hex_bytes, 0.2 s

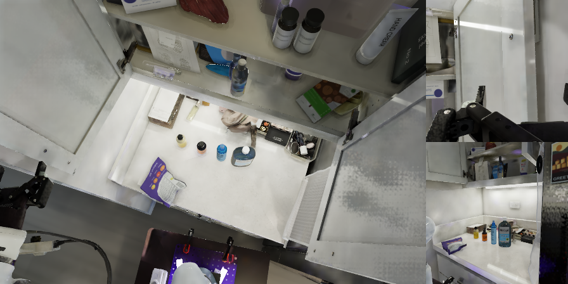R -425 646 149, -8 33 94, -100 0 -8, 87. Camera 1433, 0 95 30, 100 0 0

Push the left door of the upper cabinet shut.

7B48178E7800800800006
